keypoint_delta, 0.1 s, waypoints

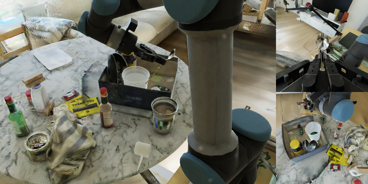R 79 460 760, 89 44 -10, 1 -25 -97, 5. Camera 715, 0 62 78, 100 0 0

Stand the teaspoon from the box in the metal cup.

R506559356518408565525420575
